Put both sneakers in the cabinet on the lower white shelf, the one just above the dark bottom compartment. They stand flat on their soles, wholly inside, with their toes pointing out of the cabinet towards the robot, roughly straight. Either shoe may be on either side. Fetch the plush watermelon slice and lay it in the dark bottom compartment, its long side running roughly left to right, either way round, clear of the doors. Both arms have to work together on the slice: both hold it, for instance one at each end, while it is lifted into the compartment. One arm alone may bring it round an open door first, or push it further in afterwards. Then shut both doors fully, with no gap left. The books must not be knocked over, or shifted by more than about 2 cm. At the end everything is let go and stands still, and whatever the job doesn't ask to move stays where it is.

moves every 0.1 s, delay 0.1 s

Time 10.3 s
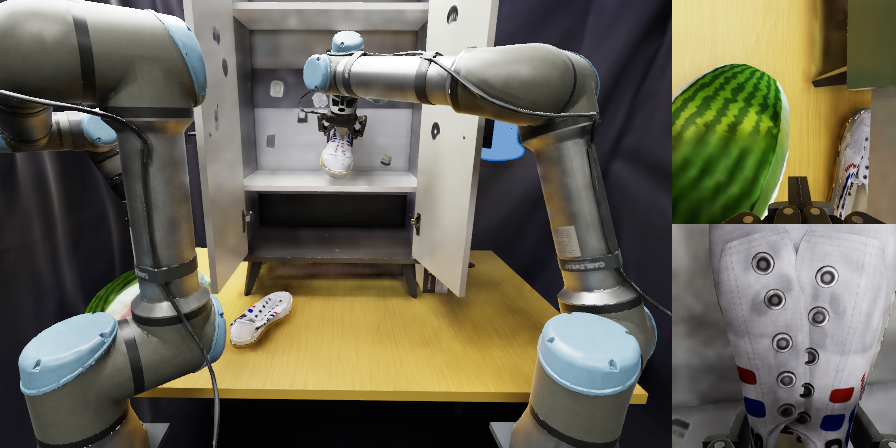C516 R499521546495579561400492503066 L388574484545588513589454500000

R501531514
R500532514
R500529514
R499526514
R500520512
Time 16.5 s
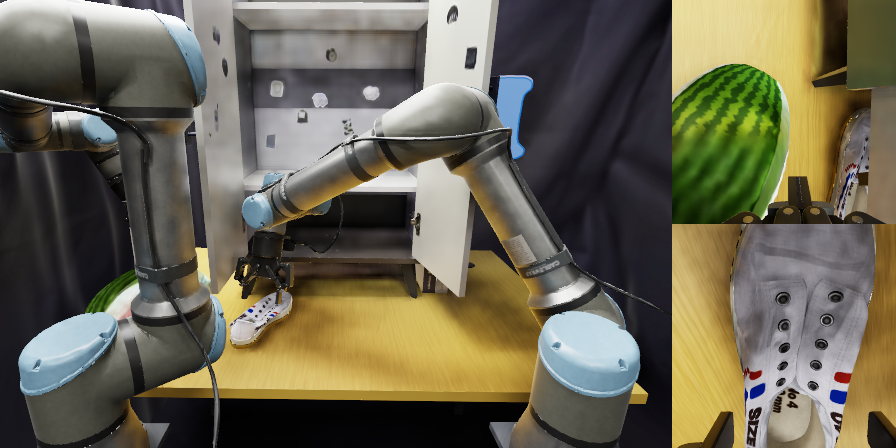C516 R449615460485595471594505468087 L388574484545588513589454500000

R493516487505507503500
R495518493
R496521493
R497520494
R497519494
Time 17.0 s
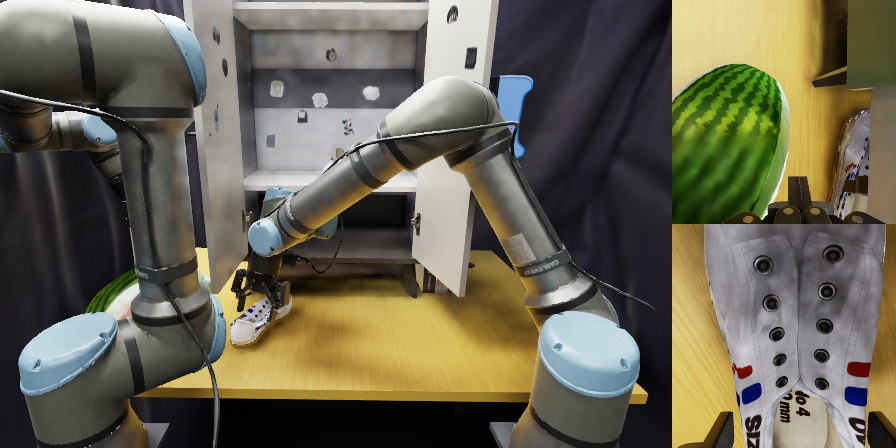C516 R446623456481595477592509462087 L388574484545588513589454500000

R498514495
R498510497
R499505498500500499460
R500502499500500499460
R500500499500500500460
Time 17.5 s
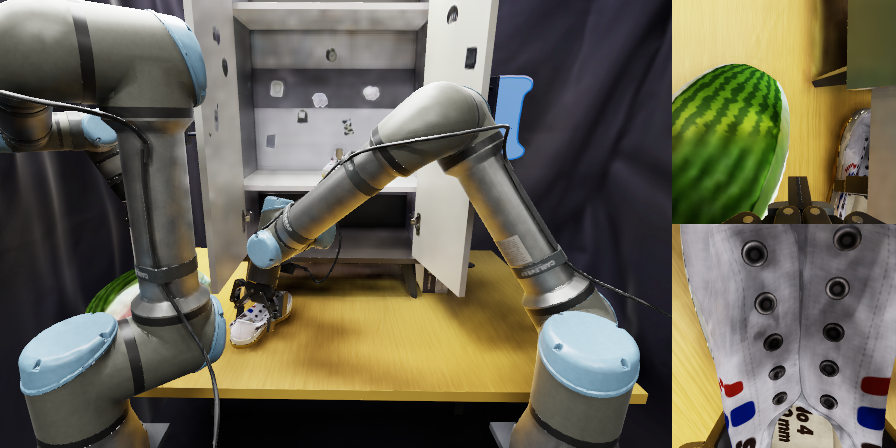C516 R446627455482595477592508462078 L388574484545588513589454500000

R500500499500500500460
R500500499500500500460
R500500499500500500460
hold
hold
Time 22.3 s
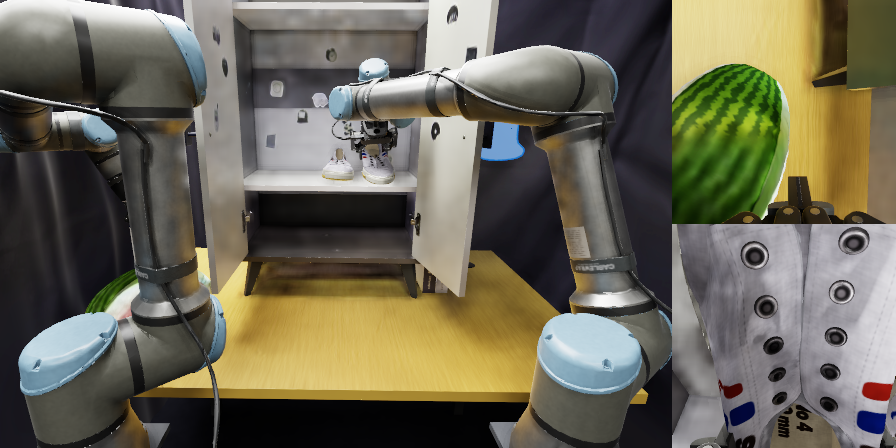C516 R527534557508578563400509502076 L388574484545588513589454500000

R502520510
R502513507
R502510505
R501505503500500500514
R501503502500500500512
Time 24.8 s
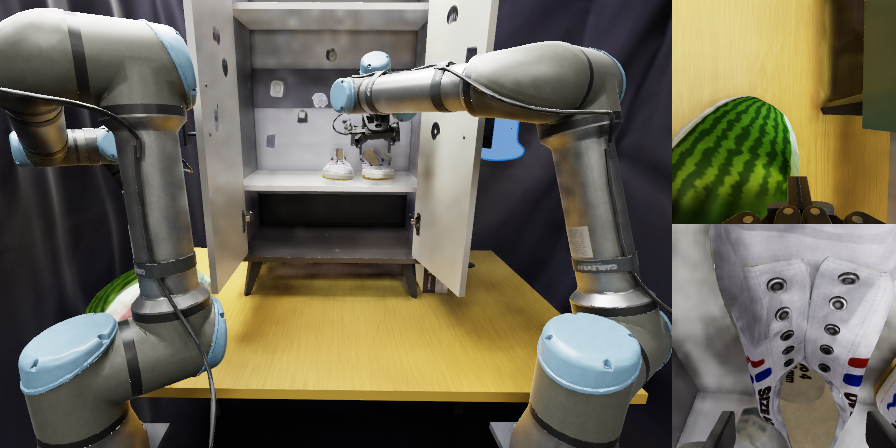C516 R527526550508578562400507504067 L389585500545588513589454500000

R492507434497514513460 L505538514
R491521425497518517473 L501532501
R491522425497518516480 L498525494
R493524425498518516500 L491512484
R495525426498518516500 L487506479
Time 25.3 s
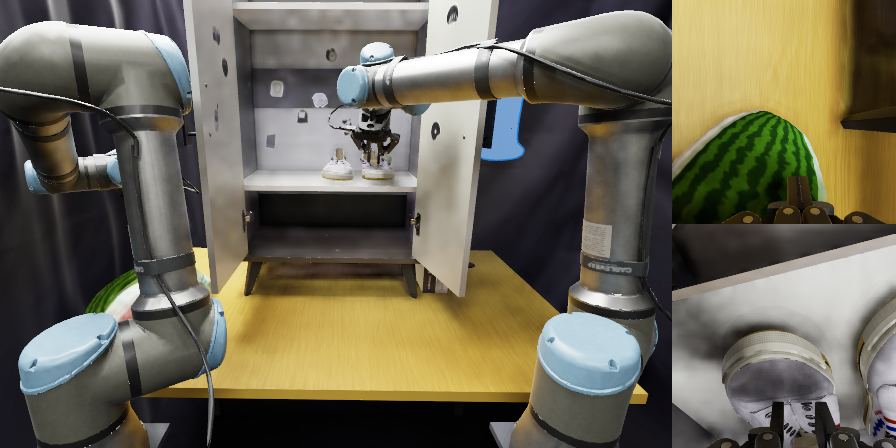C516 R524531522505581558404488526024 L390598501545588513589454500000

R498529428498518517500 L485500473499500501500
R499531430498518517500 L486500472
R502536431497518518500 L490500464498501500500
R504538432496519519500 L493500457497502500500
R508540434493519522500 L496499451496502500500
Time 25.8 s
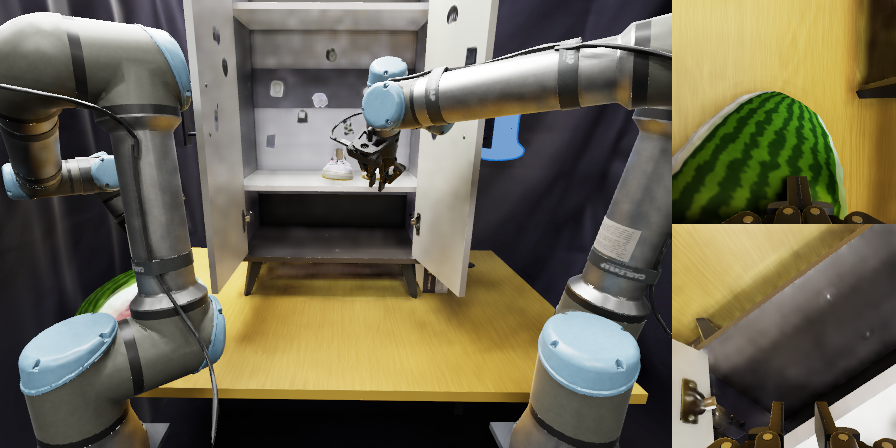C516 R524547487498584554424464554024 L384598486545588511589454500000

R510541434491519523500 L496499451496502500500
R513541436488519525500 L496499451496502500500
R515541436485520525500 L496500451496502500500
R514536446485517523500 L495500457497502500500
R513531453486515520500 L494500463498501500500
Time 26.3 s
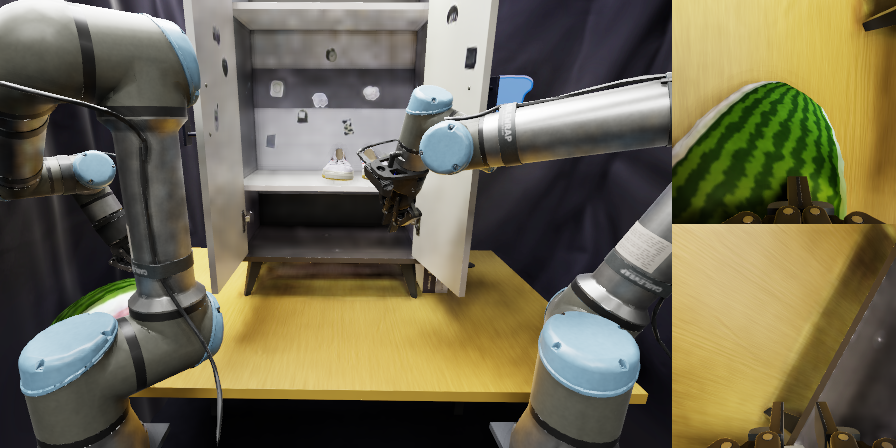C516 R529564462482589542457454578024 L382598467545589505589454500000

R509521470490510514500 L492500472
R507514479493507510500 L490500476
R502506491497503504500 L493498487
R501503495 L496496493
L501483501
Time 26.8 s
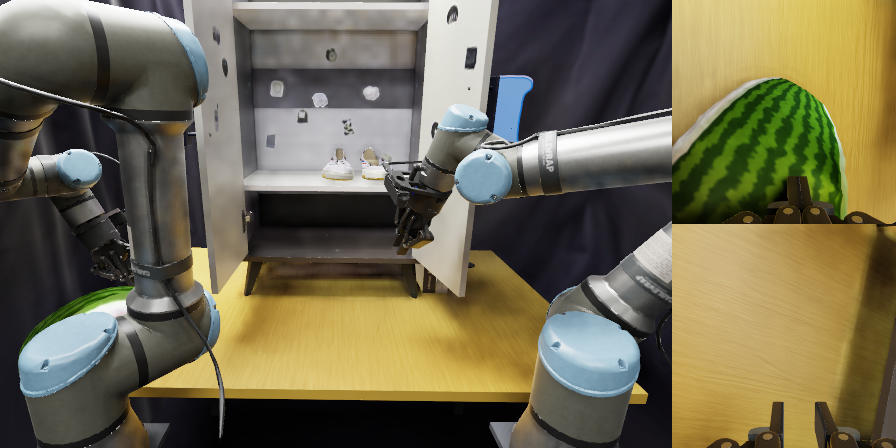C516 R532571450471589534476459588024 L379598456546589503589454501000

L502471504
L496467504503510500540
L490472501506520500540
L479487497511537501540
L473498495514545501540
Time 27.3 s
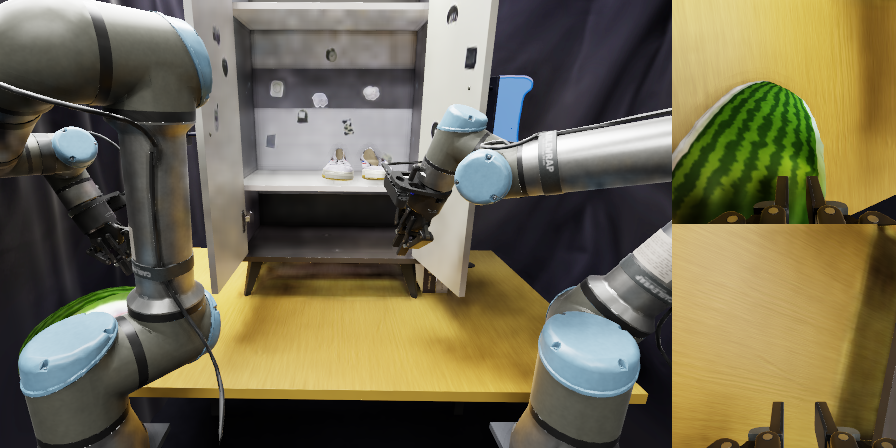C516 R532571450471589534476459588024 L376587457546589499587455479028

L468507494516552501534
L468507494515551500521
L468507494515551501508
L468507494515551501500
L467506494516552501500
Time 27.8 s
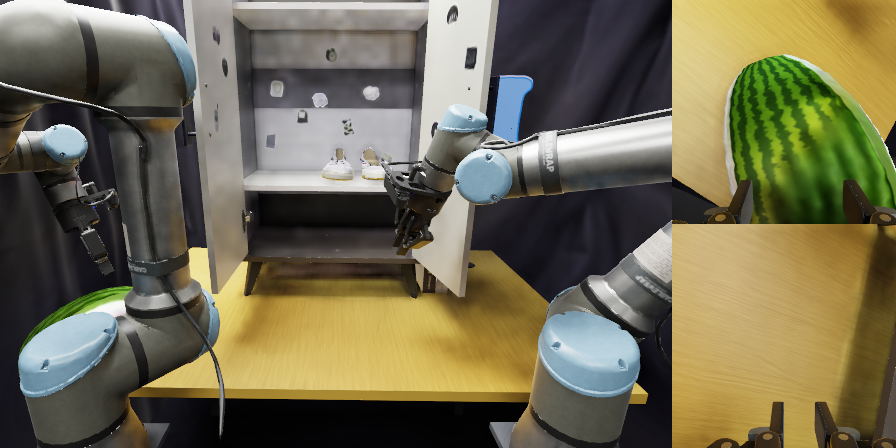C516 R532571450471589534476459588024 L362590454538591486541470414062

L467506494516552500500
L467506495516551500500
L468507495516550500500
L472506495513544501500
L477506495511538501500
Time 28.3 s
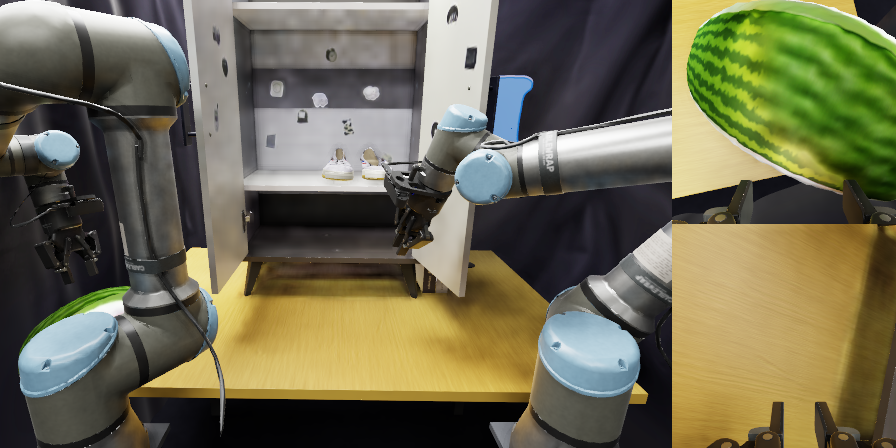C516 R532571450471589534476459588024 L347593451526595484466493406062

L485504497507526501500
L490503498506518500500
L495501499503507500500
L498500499501503500500
hold
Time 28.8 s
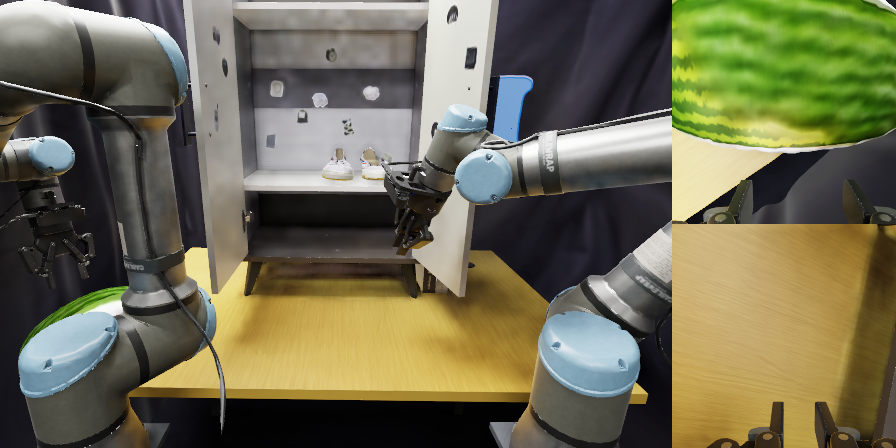C516 R532571450471589534476459588024 L343594450521597485443500418062

hold
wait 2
L500506502
L501513503
L502531505
L504543506501501499500
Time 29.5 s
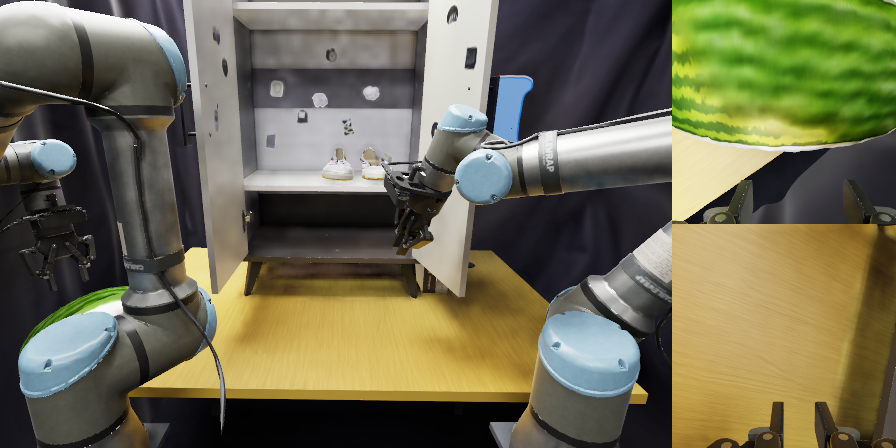C516 R532571450471589534476459588024 L343598451520597485443499418062

L506549506
L507546504
L513530497
L518516490
L524504482500497500500
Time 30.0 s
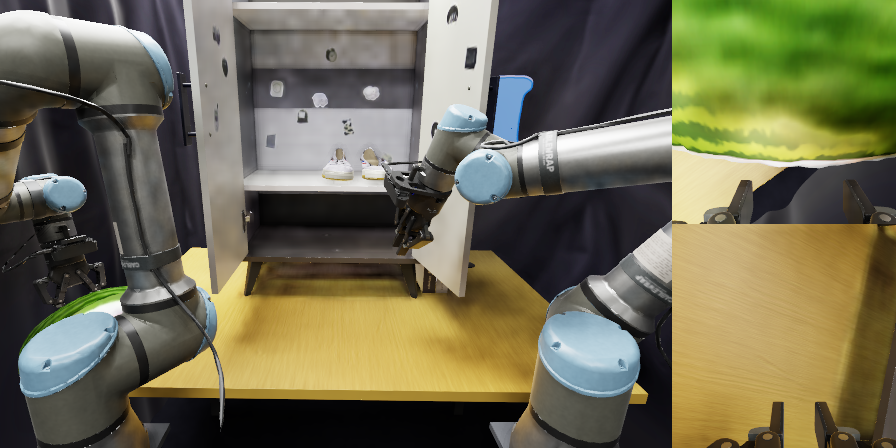C516 R532571450471589534476459588024 L347614452521597485442500418062

L526503478500492500500
L529501474500487500500
L530500473500485500500
L532500473500484500500
L532500474500484500500
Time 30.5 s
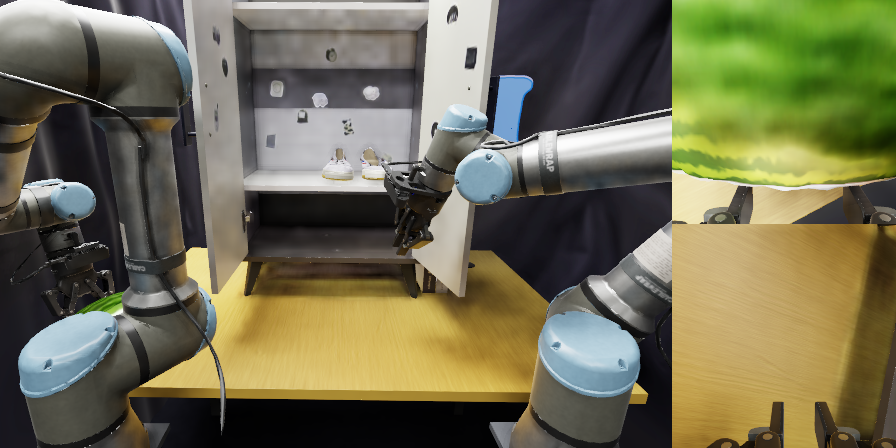C516 R532571450471589534476459588024 L358615442523597489455500411062

L534500476500484500500
L535500477500485500500
L538501480500485500500
L538501481500485500500
L539500483500485500500
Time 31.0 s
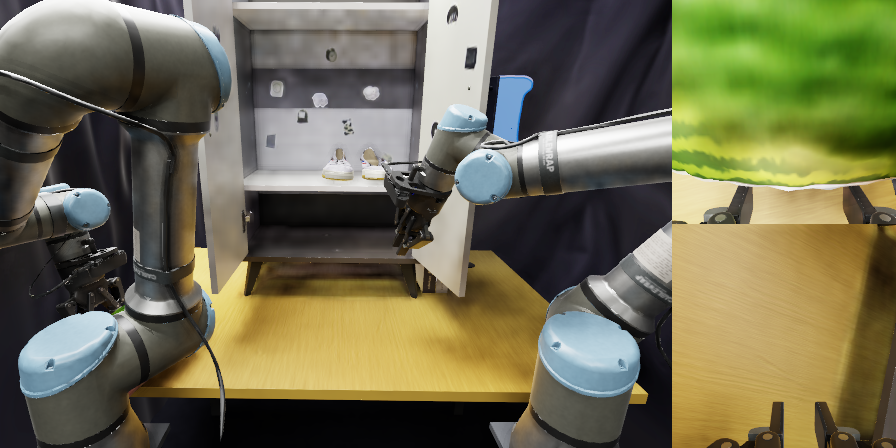C516 R532571450471589534476459588024 L375615431525597495480500402062

L539500484500485500500
L541500488500488500500
L542501490500489500500
L543501494500493499500
L544501495500495499500
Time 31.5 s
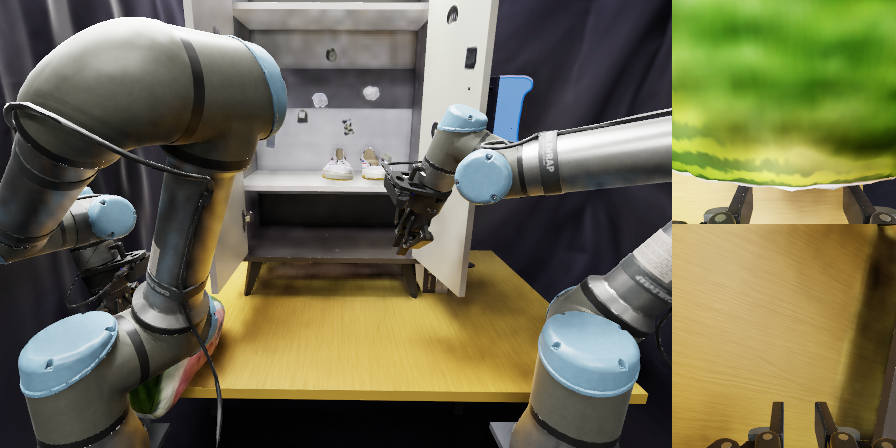C516 R532571450471589534476459588024 L393615425525597500499501400062

L546501498
L547501498
L546501499500498500500
L546501497500496500500
L545501492500488500500
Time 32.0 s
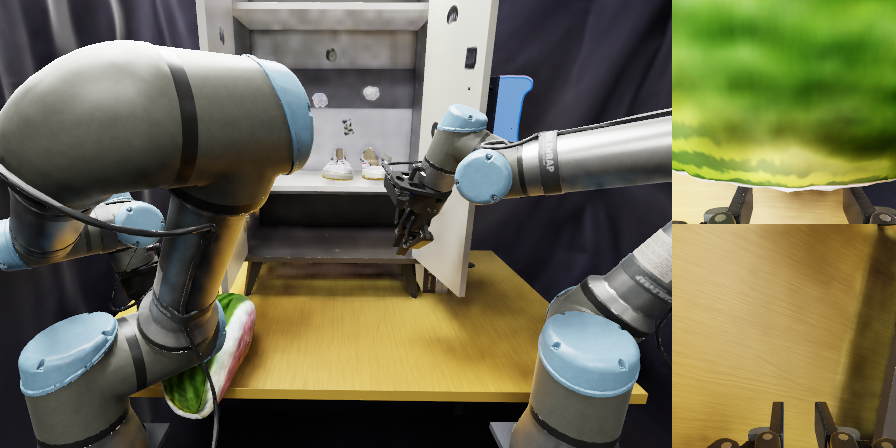C516 R532571450471589534476459588024 L413615425526597501503500400062

L543501489500482500500
L543501488500476500500
L544501490500476500500
L545501493500476499500
L544501496500476499500
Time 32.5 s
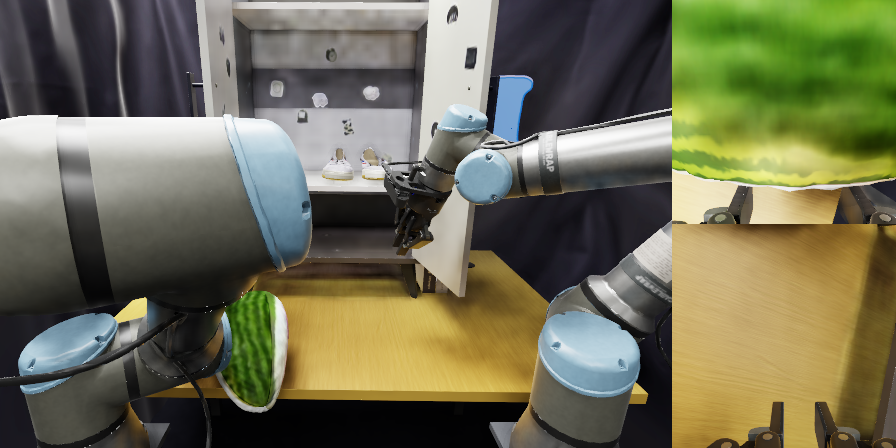C516 R532571450471589534476459588024 L433615420524597510535501406062

L544501505501483498500
L543501512501489497500
L542501519502496495500
L541500523503498494500
L541500525504500494500
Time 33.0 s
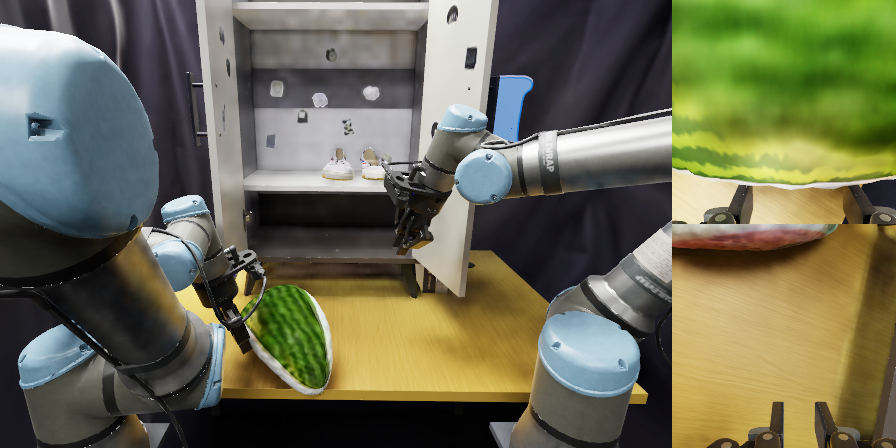C516 R532571450471589534476459588024 L450615425526595516551500414062

L542500525503500494500
L540500523503500494500
L538500522503500494500
L528500516502500496500
L521500512501500497500
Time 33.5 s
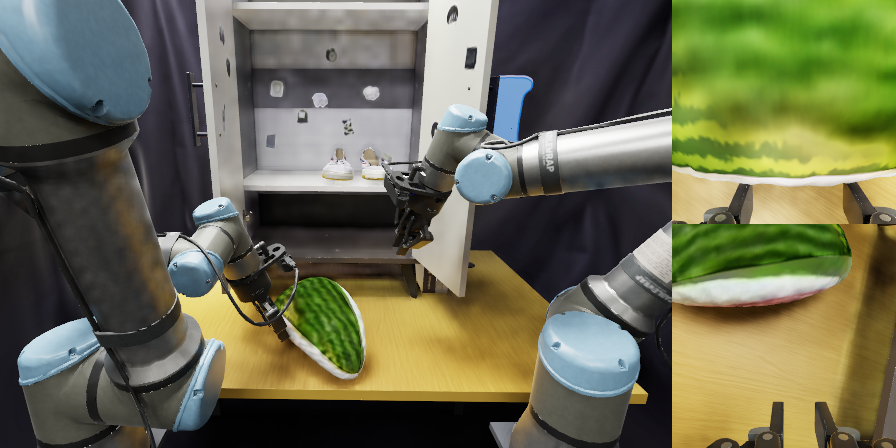C516 R532571450471589534476459588024 L467615435535591521551500414062

L511500506
L507500504
L503500502
hold
hold
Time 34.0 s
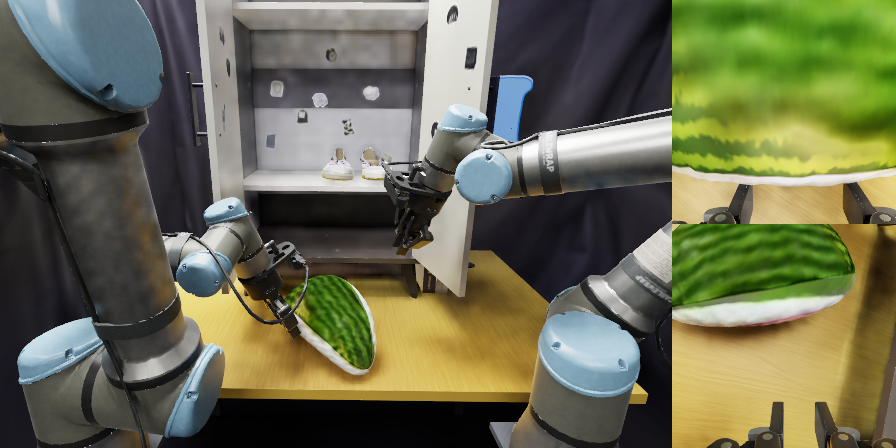C516 R532571450471589534476459588024 L472615438536591521551500414062

hold
hold
R499503501501499501526 L497497498
R498506502502499502526 L493494496
R494514505505498504524 L485487491501498501488
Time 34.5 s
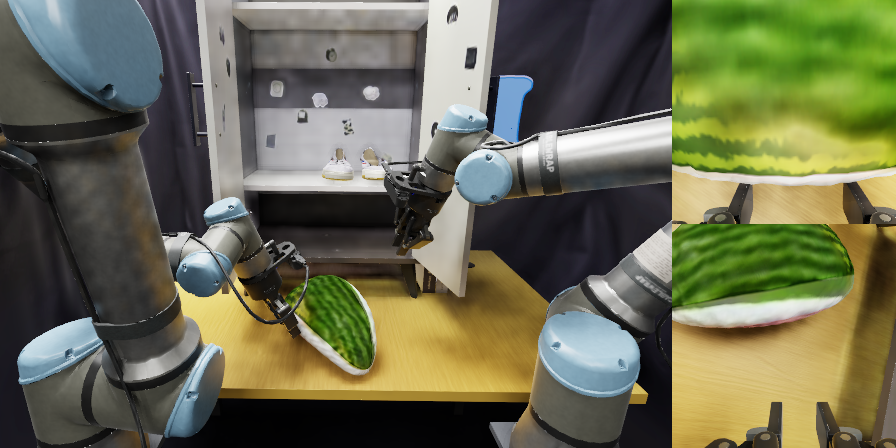C516 R531572450470589535475457587040 L471614438536591521551500414062

R492519508506498506510 L479482487501495501488
R488526510509496507500 L476475491503480505488
R487529511510496508500 L477473497504467508500
R487530511511496508500 L479470502506455508500
R488529510510496508500 L478467505508453505500
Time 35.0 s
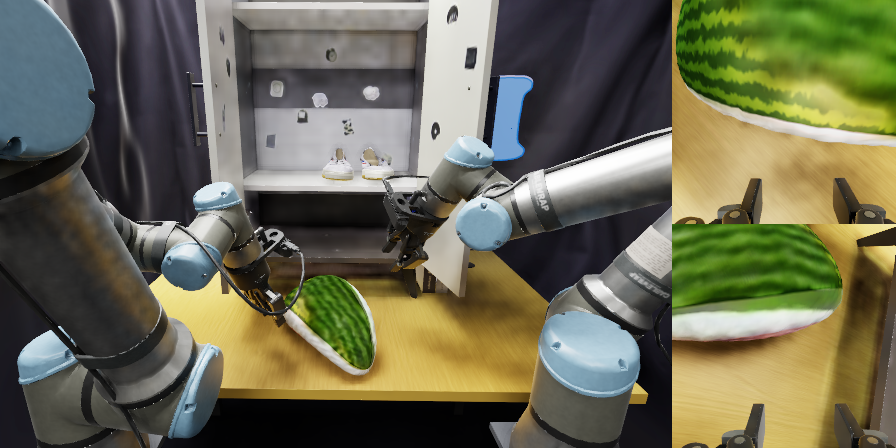C516 R527581454459580543477445580050 L463605435522592533572507431050

R489527508509497506500 L480466509510451500500
R489527507509497505500 L482467511511451498500
R490525507509498504500 L486470517514451494500
R490524507509497504500 L487472521516451492500
R491523506508498504500 L488475527519451490500
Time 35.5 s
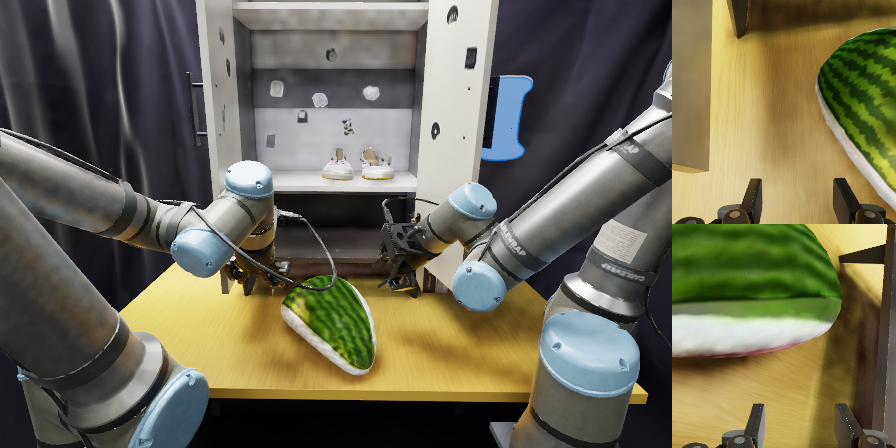C516 R521593458449568553479430569050 L454589441487583555599509511050

R491523505508498504500 L488475530521451489500
R492523504508498503500 L485481528520457491500
R492522504508498502500 L482485525519463493500
R492521504508498502500 L476493514511479497500
R492521503508499503500 L473497505505490498500
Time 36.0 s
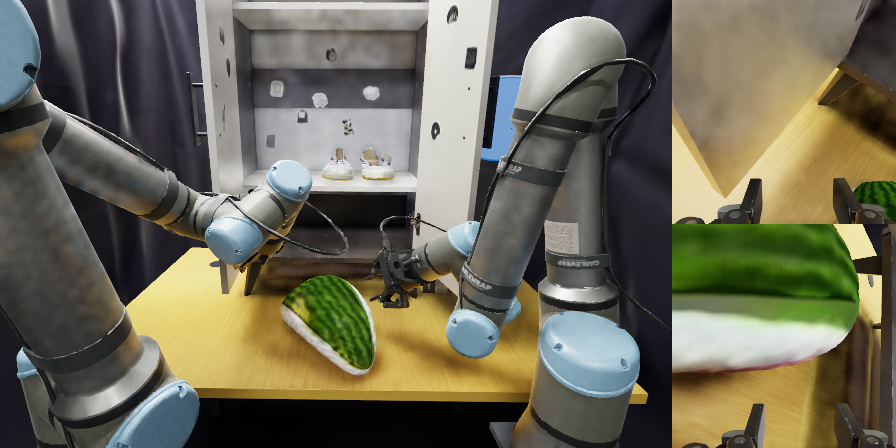C516 R517603461444558560481421559050 L447581453460569560573485566050

R493521502508499503500 L467500499500496500500
R493521502508499503500 L466501499499495500500
R494519502507499503500 L464501501499493500500
R494517502507499503500 L463501503500492500500
R496514501506499502500 L468500504500493500500
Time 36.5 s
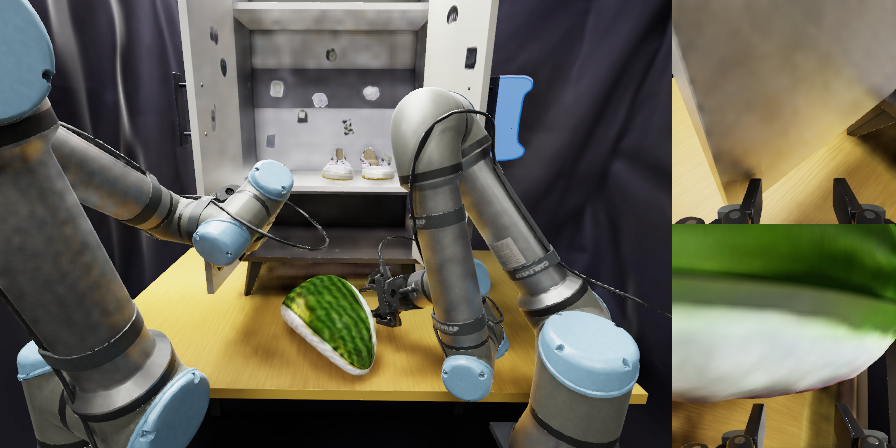C516 R513611462440547565485414548050 L432580454455569557567484572050

R496512501505499502500 L474501503500494500500
R498508501503500501500 L484501502500497500500
R498505501 L489501501500497500500
L495501500
L497501499
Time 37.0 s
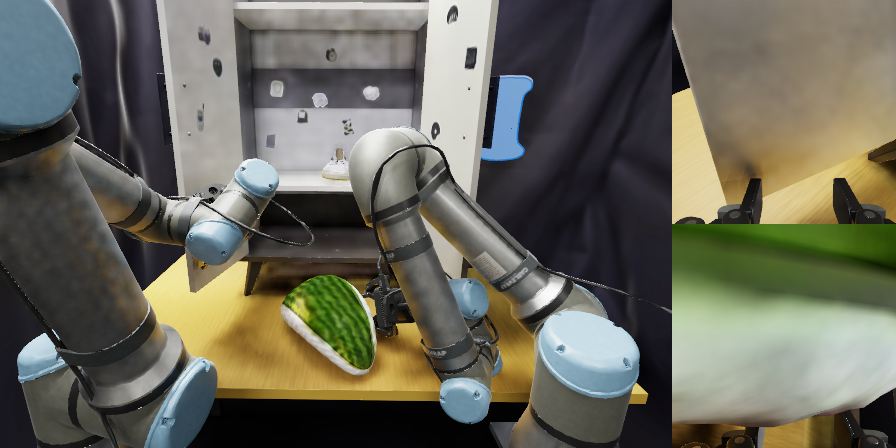C516 R512614462439543567486411544050 L424581455452569554563485576050

hold
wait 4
L505504497502498497500
L511509495505496493500
L525520489512490484500
L535528485517485478500
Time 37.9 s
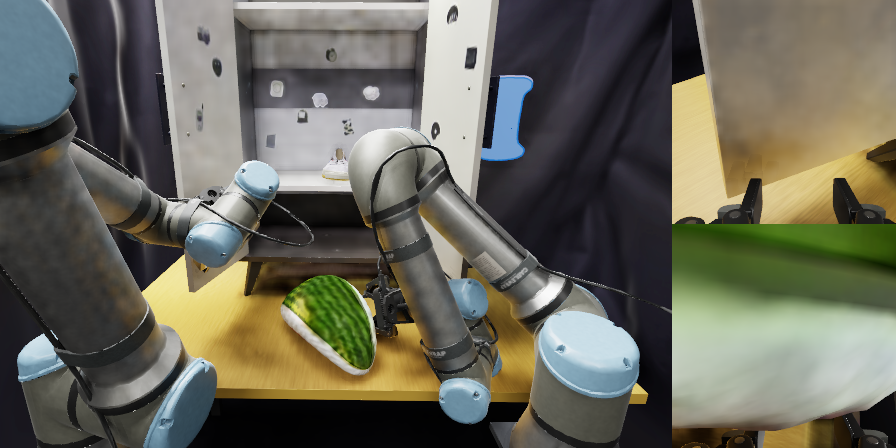C516 R512615462439543567486411544050 L427583453454570556557475578050

L543534479519481472500
L545535478519480470500
L546536476518479469500
L547536476518479469500
L546534475516479469500
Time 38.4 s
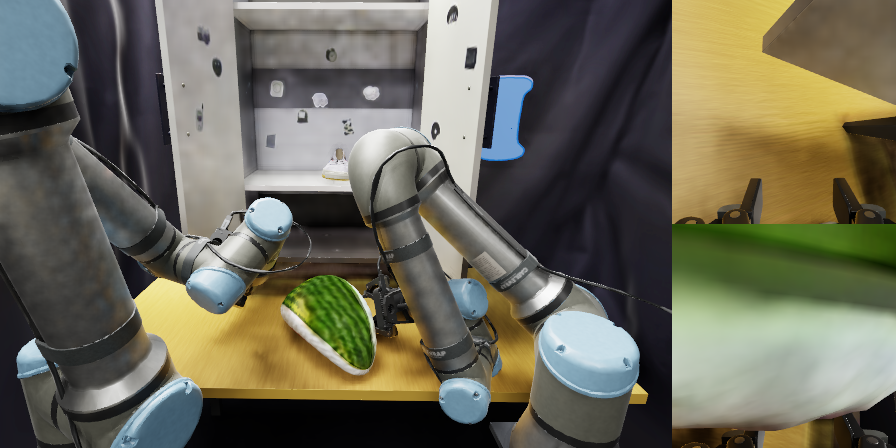C516 R512615462439543567486411544050 L447598444468570564510435576050

L545533475515480468500
L539528478512483471500
L533525481510485475500
L522517487506490483500
L515512491504493489500
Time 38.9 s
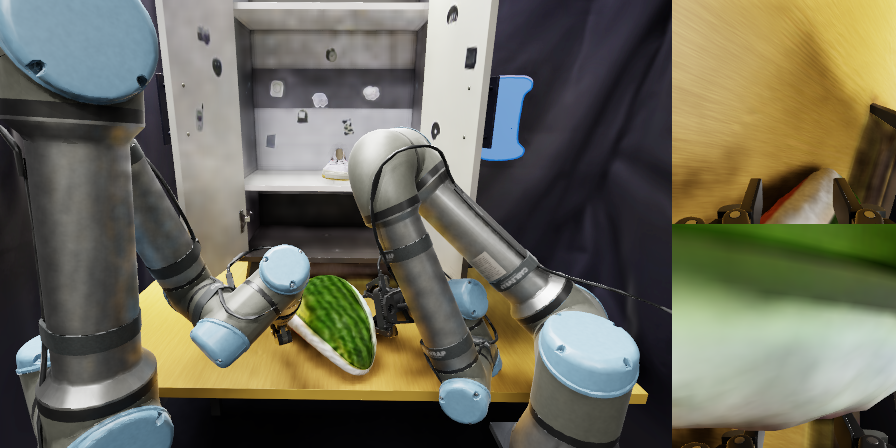C516 R512615462439543567486411544050 L464610434480569570462429559050

L507504496502498495500
L503502498
hold
hold
hold
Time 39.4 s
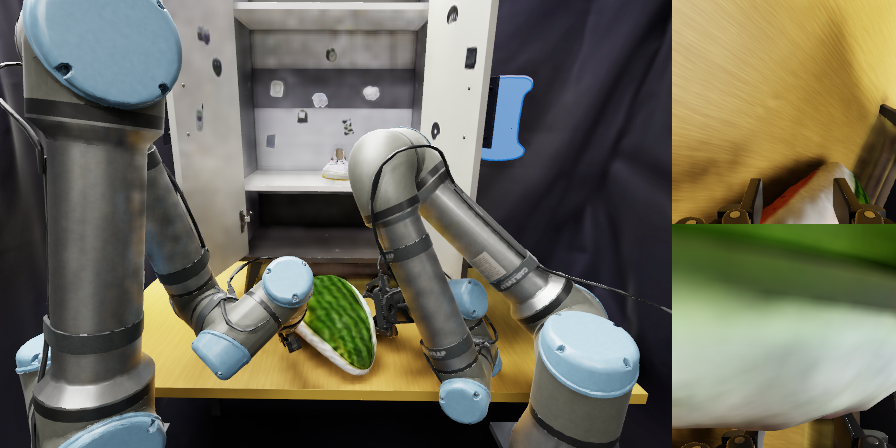C516 R512615462439543567486411544050 L466611434482568571458429557050

hold
R499500499 L501502502
R497500498501500500500 L503503504
R494500495 L506506509
R492500494 L509506513
R491500494 L510506514
R492500495 L510503511
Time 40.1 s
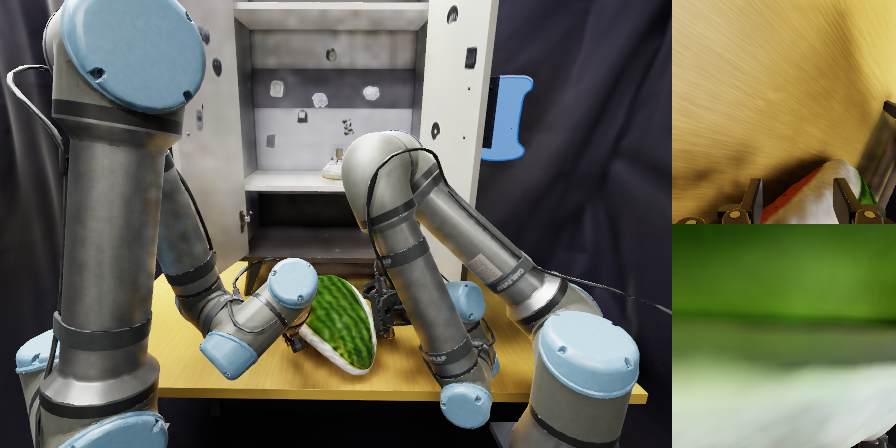C516 R509615460439542567486411543050 L468613437482568571458429557050

R493500495 L510501508
R493499495 L510500507
R495499496 L508500505
R497499497 L506500504
R498500498 L503500502
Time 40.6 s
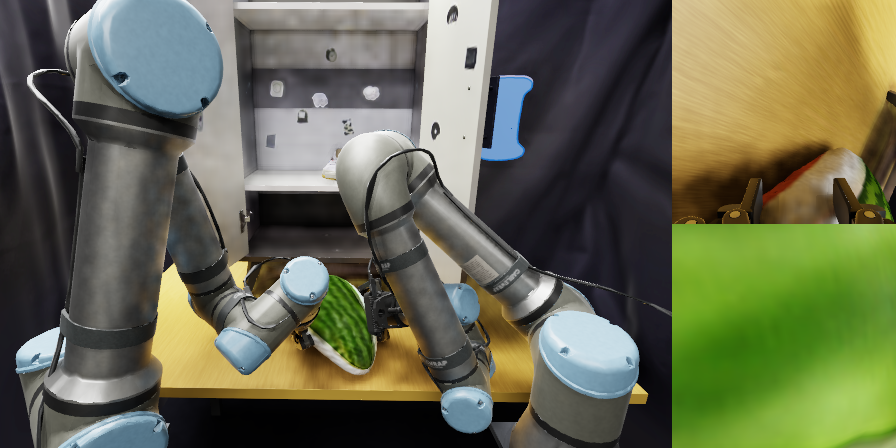C516 R507615459440542568486411543050 L472614440481568571458429557050

L502500501
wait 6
R498500498 L503500502
R497500498 L504500502
R497493498 L504492502
R498486498 L503485501
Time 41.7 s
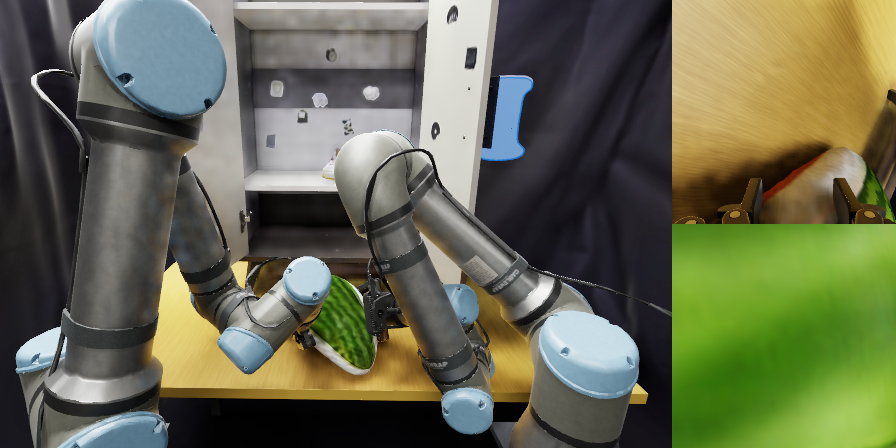C516 R507615459440542568486411543050 L472614440481568570458429557050

R498471497 L503469502
R498462498 L503461502
R498453498500501501500 L501451504
R498451498500502501500 L500450506501502499500
R498449498500504501500 L499446509500505499500
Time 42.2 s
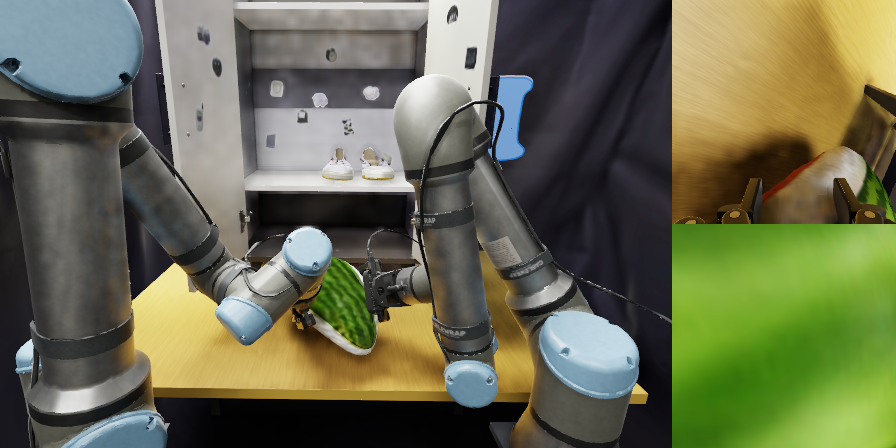C516 R507598459441542569487411543050 L472598441481568570459429558050

R497447499500505501500 L498445510500507499500
R497453499500505501500 L498450510500506499500
R497459499500504501500 L498458509501505499500
R497473498 L500471506501504499500
R497480498500501501500 L500479505501503499500
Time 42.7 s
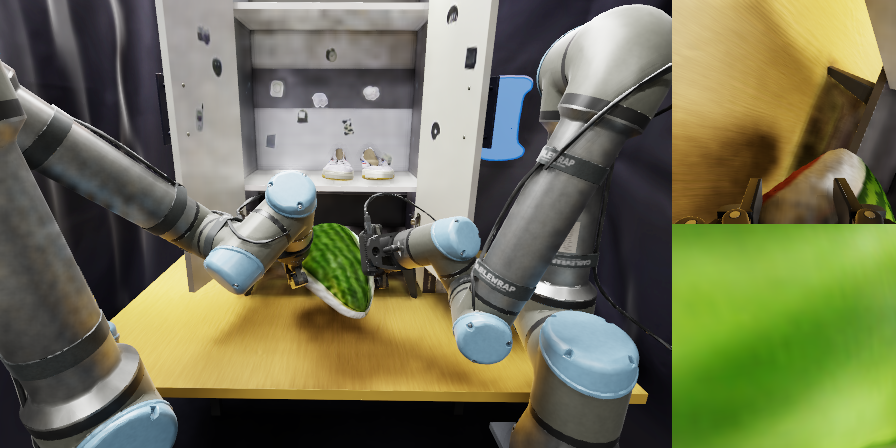C516 R507579459447542573491411544050 L470578444488569572464430561050

R497492498 L501490502
R498496499 L501494502
R497499498 L502497501
R498499498 L502497501
R498499498 L502497501
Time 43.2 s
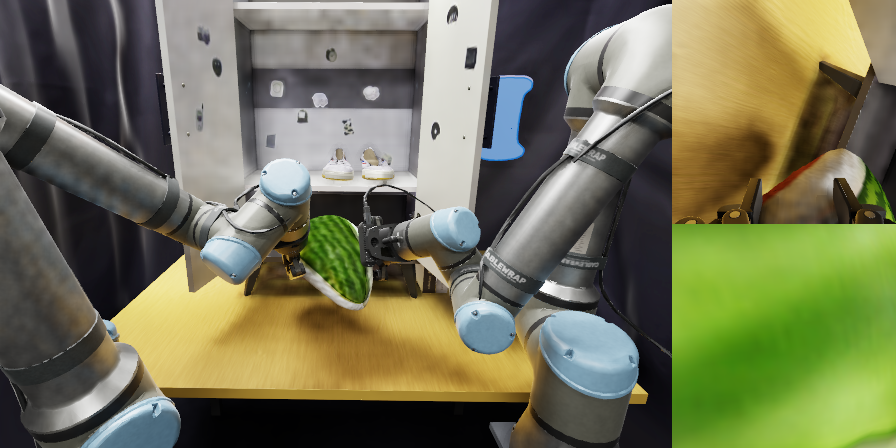C516 R507577459447542574491411544050 L470576445489569572464430561050

R498500499 L502497501
R498500499 L502497501
R498500498 L502497501
R498499498 L502497501
R498499498 L502497501
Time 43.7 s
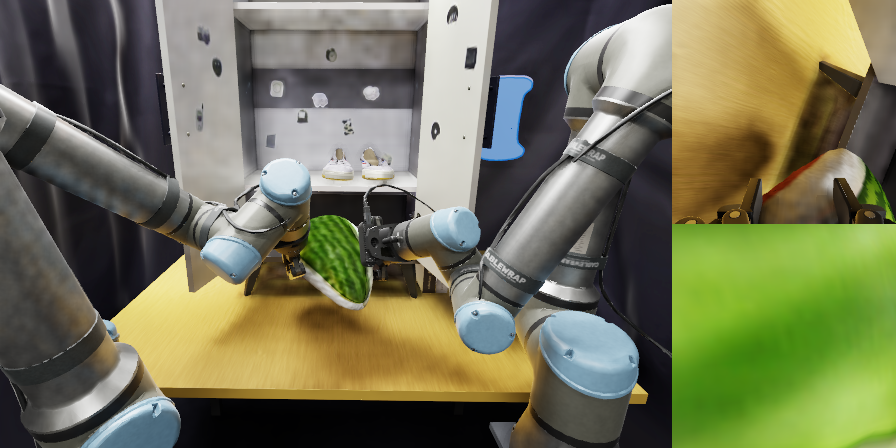C516 R507577459447541574491411544050 L470576445489569572464430561050

R498500498 L502497501
R498500498 L502497501
R498500498 L502497501
R496500505 L501497508
R495500512 L501497515
R493500530 L499497533
R493500541 L498497545500499500500
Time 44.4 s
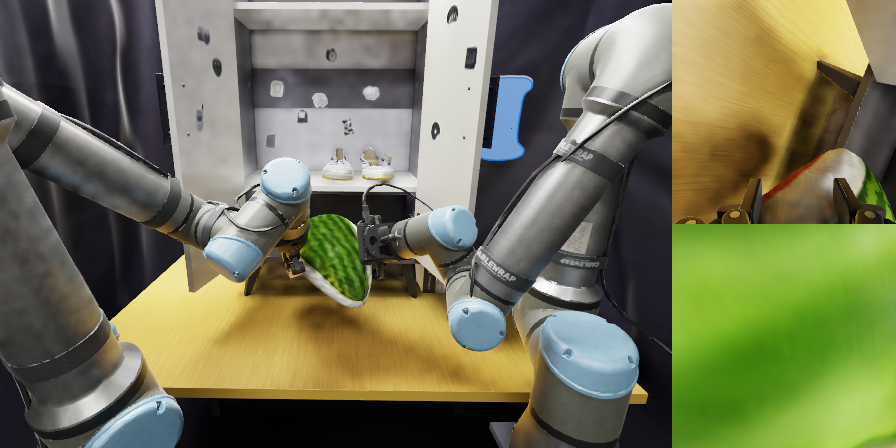C516 R506577463447542574491411544050 L470576449488569572464430562050

R491500553 L496497556
R491500554 L496497558
R490500556 L496497560500499500500
R491500556 L497497560
R491501555 L497498559
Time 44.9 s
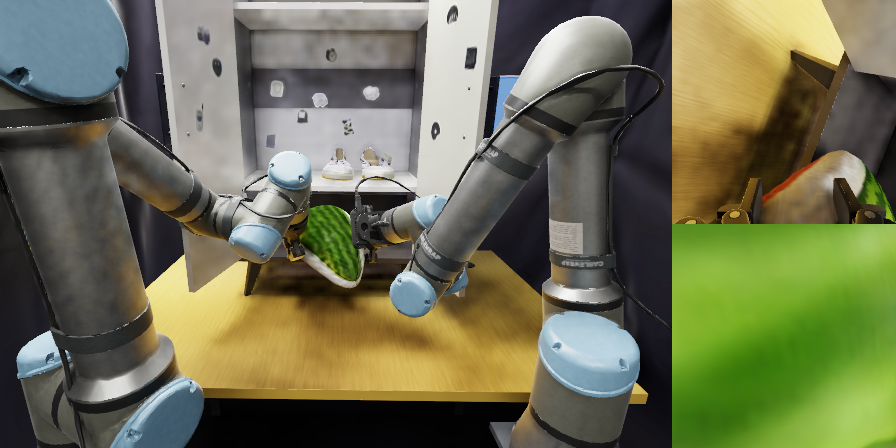C516 R504577489447541574492411544050 L467576474486569571464430562050

R490501553 L497498557500500500500
R490502551 L497499555
R490502549 L497499554500499501500
R490503548 L497500553
R491503548 L497500552
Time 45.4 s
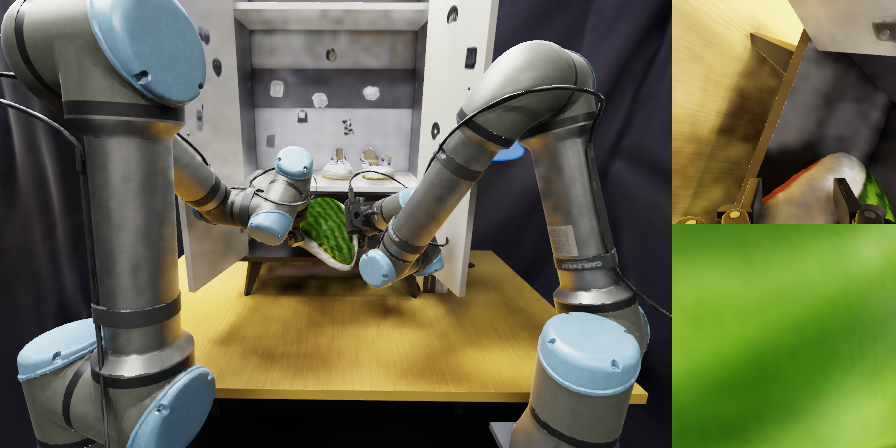C516 R501577513448541574492411544050 L465577499483570570464430562050

R491506536 L498503540500499500500
R494508524 L500505528
R495509510 L502506515
R495507505 L503505510
R496505501 L503502506
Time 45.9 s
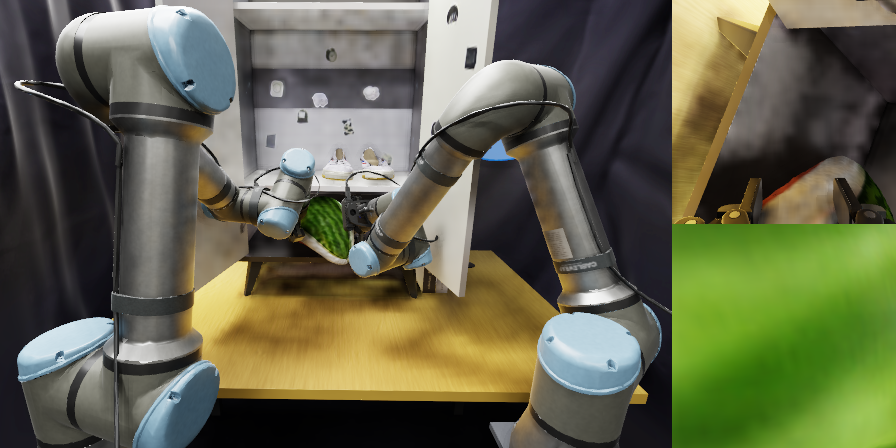C516 R500580525448542574492411544050 L463580510482570569464430562050

R496504499 L503501504
R496502498 L503499503
R496501498 L503498502
R496500497 L503498502
R496500497 L503497502
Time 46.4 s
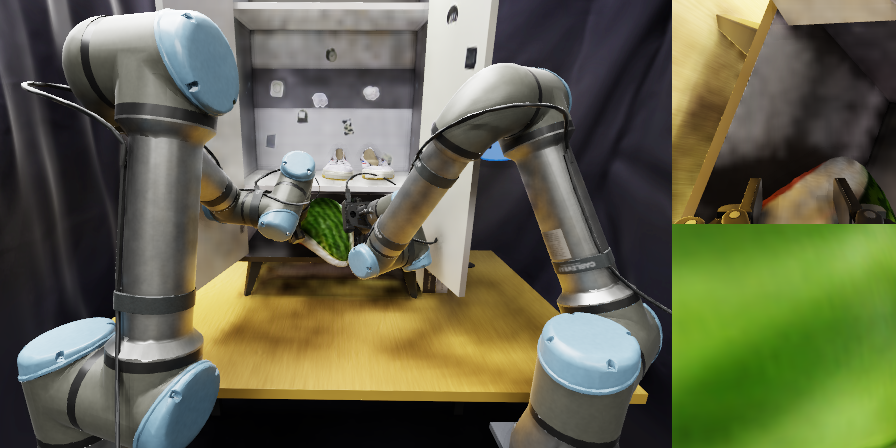C516 R500581525448541574492411544050 L463581511482570569464430562050

R496500497 L503497502
R496500497 L503497502
R496500497 L503497502
R496500497 L503497502
R497500498500500500500 L502497501500499499500
R498500499 L500498500
R502500501500502500500 L496498498501496499500
R506500502500503500500 L492497496501495500500
R513497492500507500500 L496498486501501506500
R519494480500509500500 L502500478501509511500
R521488464500509500500 L510502470502517516500
